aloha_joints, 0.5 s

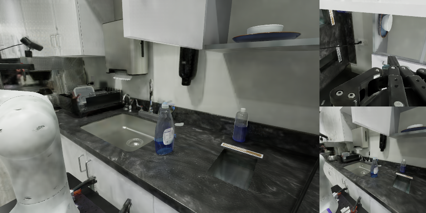R joints -20 -76 -26 -111 -1 101 60, 57 -258 863, 88 -24 -41, 40 -6 91, 0. Camera -118 -450 558, 80 53 -27, 56 -83 1
[-0.341, -1.323, -0.449, -1.945, -0.011, 1.758, 1.040, 0.00]

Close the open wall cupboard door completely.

[-0.429, -1.412, -0.334, -2.025, 0.053, 1.704, 1.159, 0.00]
